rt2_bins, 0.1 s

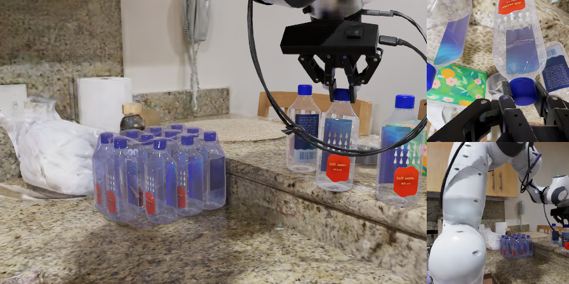R 709 -13 291, 53 10 -84, -20 98 -1, 29. Camera -44 -345 370, 75 63 -21, 64 -77 0

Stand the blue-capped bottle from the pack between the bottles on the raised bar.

0 128 128 129 128 128 128 255
